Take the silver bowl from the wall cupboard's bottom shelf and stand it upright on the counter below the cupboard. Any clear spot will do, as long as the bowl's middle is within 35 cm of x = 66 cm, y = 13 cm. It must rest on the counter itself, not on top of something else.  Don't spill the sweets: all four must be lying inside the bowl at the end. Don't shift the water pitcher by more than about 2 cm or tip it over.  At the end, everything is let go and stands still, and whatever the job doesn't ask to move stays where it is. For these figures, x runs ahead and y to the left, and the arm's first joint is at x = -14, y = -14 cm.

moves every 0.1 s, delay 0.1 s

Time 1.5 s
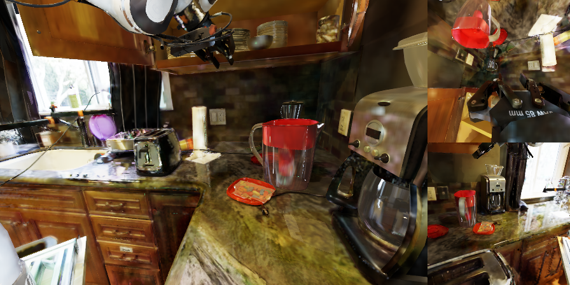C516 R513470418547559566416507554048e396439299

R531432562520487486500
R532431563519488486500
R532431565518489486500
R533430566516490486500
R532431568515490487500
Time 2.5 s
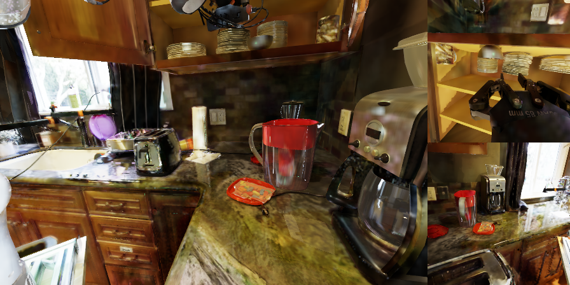C516 R529426458537519591407508536042e417447332

R523476538
R516485526
R511490516
R506493509
R504495505
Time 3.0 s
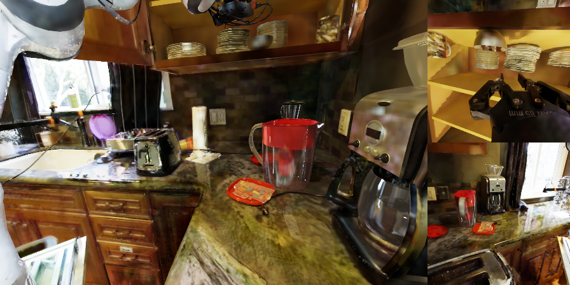C516 R534419469537518591407509536042e425456345

R503496502
R503497501
R503498501
R502499501
hold
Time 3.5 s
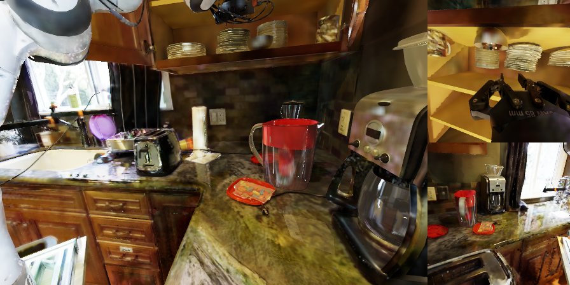C516 R535418469537519591407510536042e427458347

hold
hold
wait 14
R503508505
R507515512
R513525521499500500500
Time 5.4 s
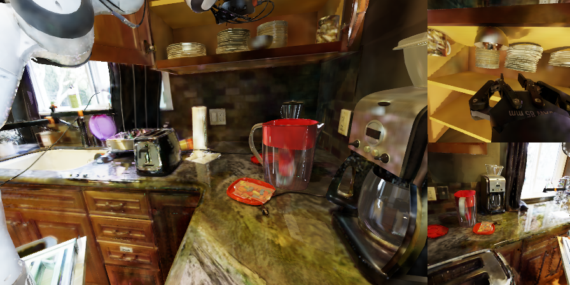C516 R536418470537519591407510536042e428460348

R517532529499501500500
R520535534
R521534536500501500500
R519531533
R517529530
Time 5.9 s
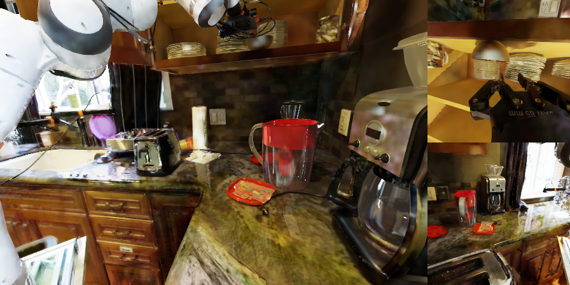C516 R540431478538523590407510537042e433466353

R512523523
R509517518503500498500
R505509512503500498500
R504502508504500498500
R503499505504500498494
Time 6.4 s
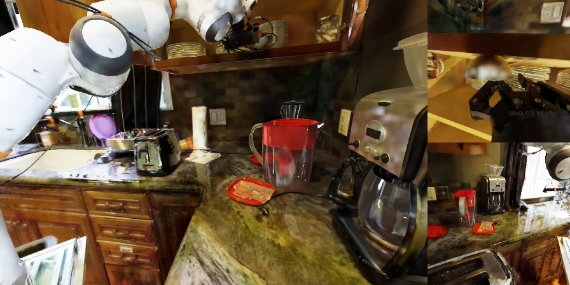C516 R544440484537525589407510536042e438475358

R504498504504501498494
R504498504504501498460
R504498504504501498464
R503499504503501498467
R503499504503501498477
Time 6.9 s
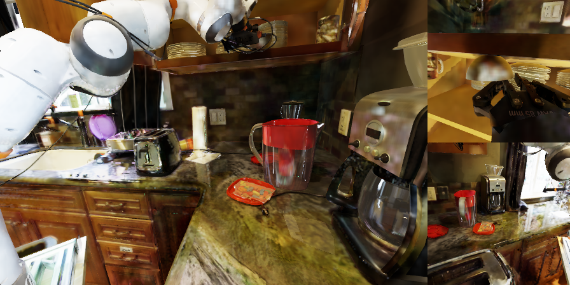C516 R544440484537524590407509536019e438476358

R503499504503500498486
R503500503502500498493
R502500502501499498493
R501501501501499499493
hold
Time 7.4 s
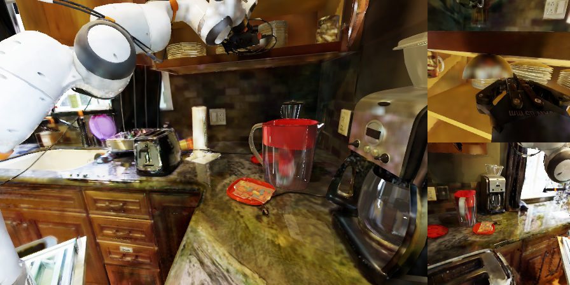C516 R544440485538521590408510537008e439477359

hold
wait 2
R498497498
R497494496
R495487491
R493480487
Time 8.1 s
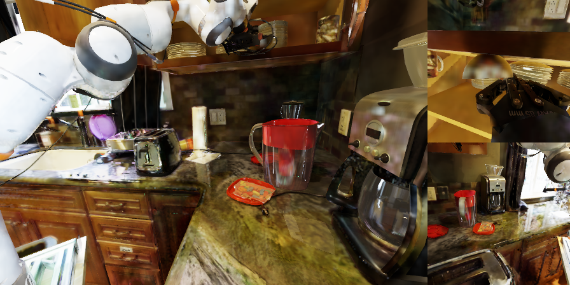C516 R545440485538520590408510537008e439477359

R493478485
R492479484
R494486486
R495494489497500501494
R495498492497500502494
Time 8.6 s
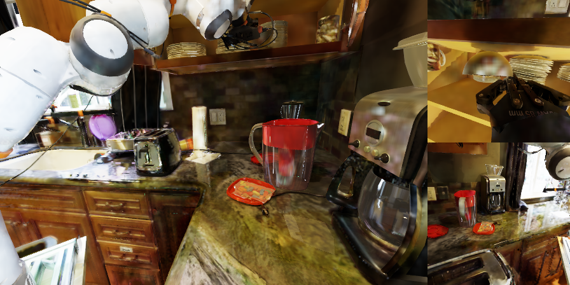C516 R544433482539518591408510537007e439475357

R494501494497500502494
R494501494497500501494
R494500494497500501494
R495500494497500501494
R498503495497500502494
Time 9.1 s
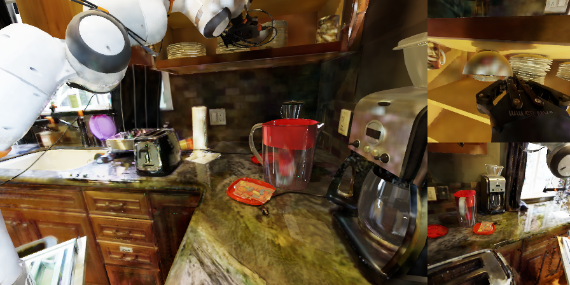C516 R543432482538518591408510537007e438474357

R501509496497500502494
R503512498497500502494
R504510500
R502505501
hold
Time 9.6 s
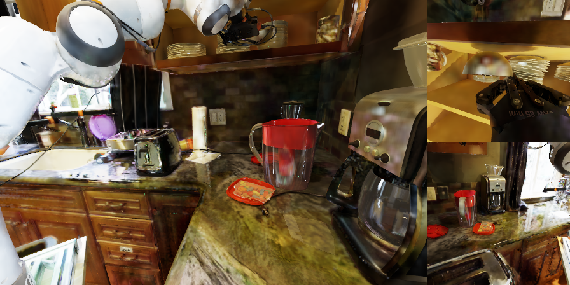C516 R542433480538521590407510537007e436470355

R501498501
R501498501
R501498501
R500498502
R500498502
R500498502
R500498502
hold
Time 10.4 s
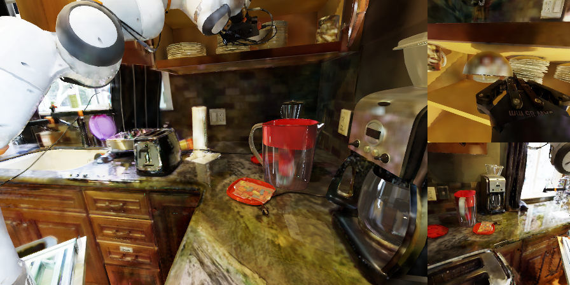C516 R542433480538521590407510536007e436470355

R502500501
R502501501
R502501501
R502501500
R502500499
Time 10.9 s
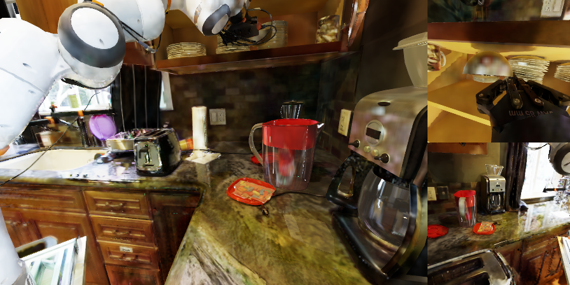C516 R542433481538521590407510536007e436471356

R502499499
R502499498
hold
hold
hold
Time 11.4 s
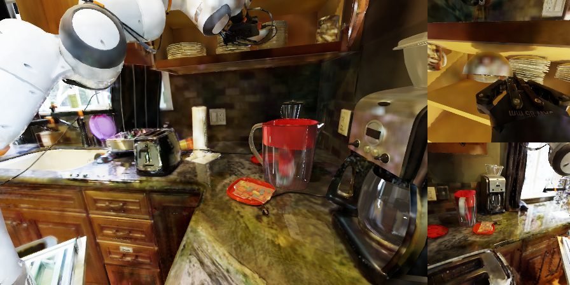C516 R543433480538521590408510537007e436471355

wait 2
R495500491
R491500482
R484500466
R476499454
R465502441499497501494
R455508431498494502494
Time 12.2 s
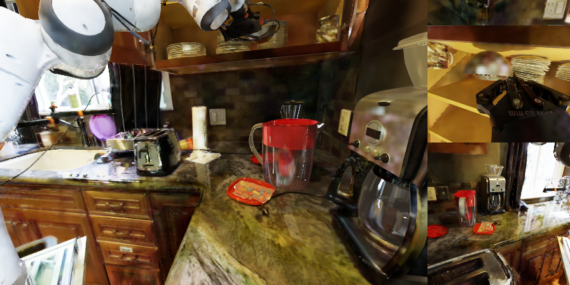C516 R544432474540521589408511538007e433465352

R449528432497492503494
R445547436497490503494
R446571456496488503494
R448587475495487503494
R452594490495487503494
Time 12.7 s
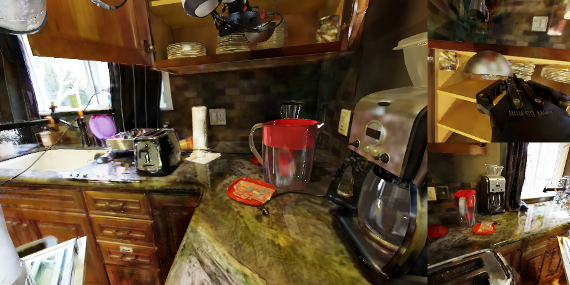C516 R535439453533525591406511531007e420447332

R457594499495488502494
R459589503496488501494
R460583504496488501494
R459578506496488501494
R459575508496488501494
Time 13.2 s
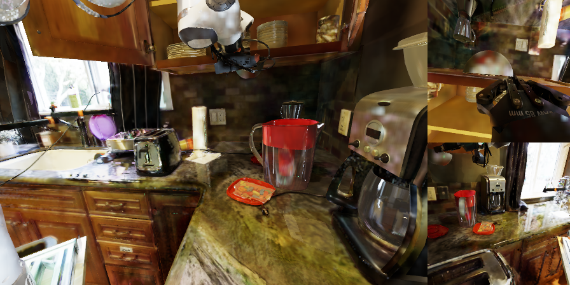C516 R526468455521533592402510519007e417445328

R458574511497489501494
R458574514497490500494
R456573516498490500494
R455571517498491500494
R456571516498492500494
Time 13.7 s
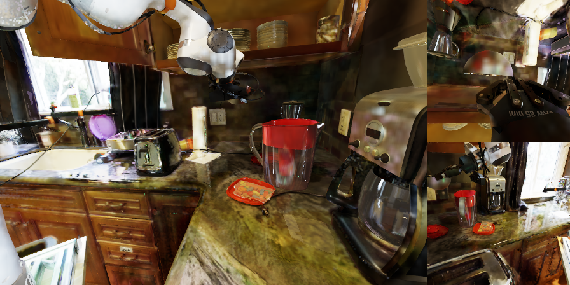C516 R512498461507540592400508504007e418447332

R458572514498492500494
R462574512499494500494
R467576510500496499494
R473578507
R477580504
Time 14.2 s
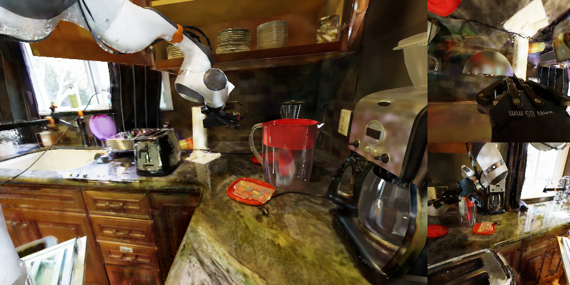C516 R501522467499543590400506496007e420450338

R483581500
R487581498
R491577496
R493573496
R494562497
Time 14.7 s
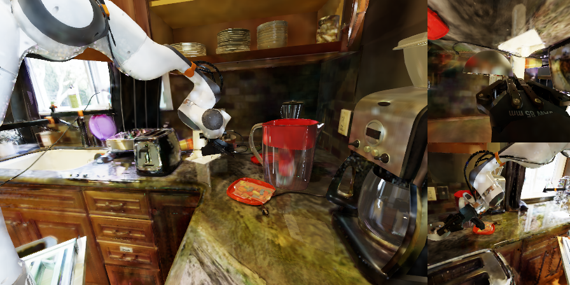C516 R497554469498543590400506495007e426459349

R494553498
R495539500
R496529501
R497519502
R496512501
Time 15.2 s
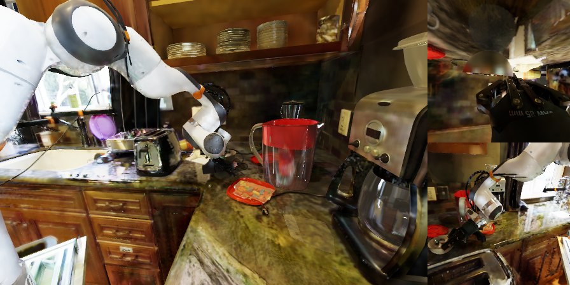C516 R496571468497543590400506494007e431466354

R496507501
R495504500
R495504499
R495504498
R495504498
R495504498
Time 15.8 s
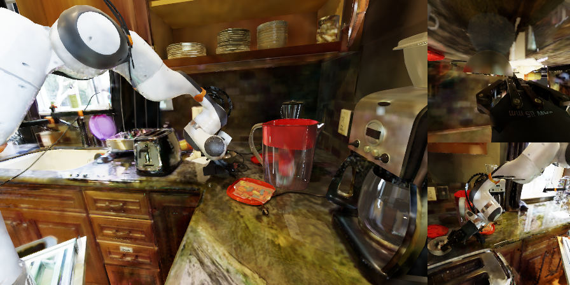C516 R497573469497542590400506494007e432468356

R494504498
R495503496
R495503495
R496502495
R496502495
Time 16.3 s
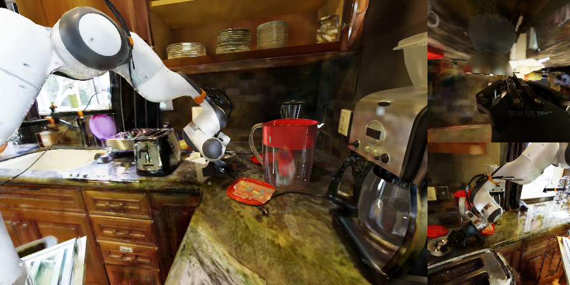C516 R496574470499541591400509495007e432468356

R497502495
R497502495498501501536
R497502496499501501536
R499501497499501501533
R501497500500500500525
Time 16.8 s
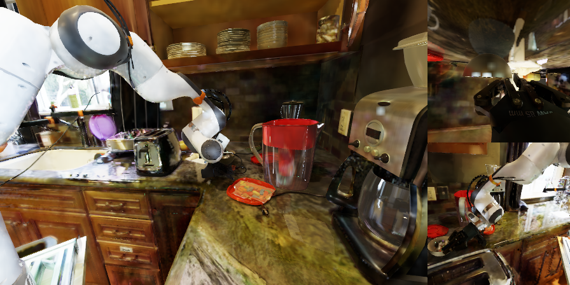C516 R495576468499542591400507495022e432467355

R503493503500500500516
R503493503500500500508
R503495503
R502498502
R501500502
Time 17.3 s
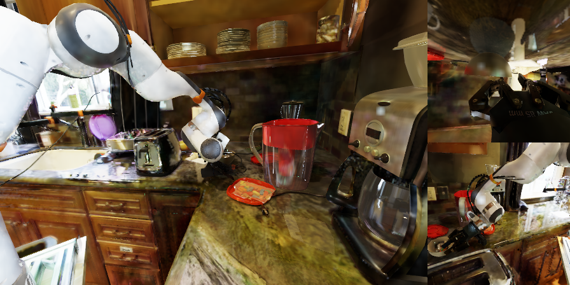C516 R495574468499542591400508495043e431467355

R501502502
R501502502
R501502502
R501502502
R501489501499500499500
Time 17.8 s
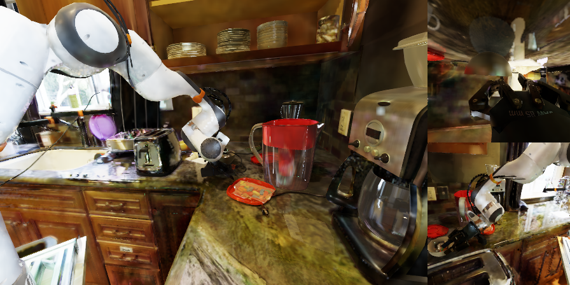C516 R495574468499542591400507495043e431466355

R501476501498500499500
R500459497490500499500
R498445494484500499500
R497437490478500499500
R494434487477501499500
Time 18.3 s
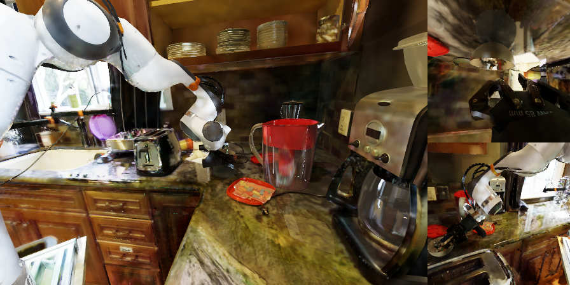C516 R497565467498552585400507494043e428462352

R494445486480501500500
R494457484484501501500
R494480484489501502500
R494498486493501502500
R493508488496500502500
